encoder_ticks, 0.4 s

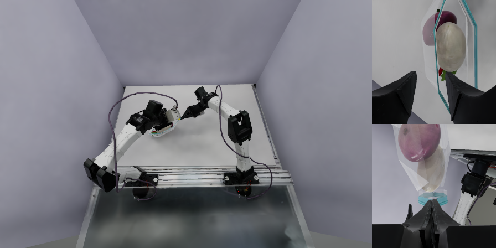R joints 28 123 105 -52 -48 87, 345 46 167, -16 76 -64, -81 -47 -36, 2. L joints -32 73 73 -52 -3 40, 287 169 226, 55 -28 -79, -81 -40 -43, 38. Camera -152 13 951, 50 1 -87, -1 -100 -2
2363,3448,3239,1457,1504,3043,2,1685,2875,2877,1454,2009,2503,38

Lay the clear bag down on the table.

2363,3448,3239,1457,1504,3043,0,1663,2933,2938,1391,1965,2445,33
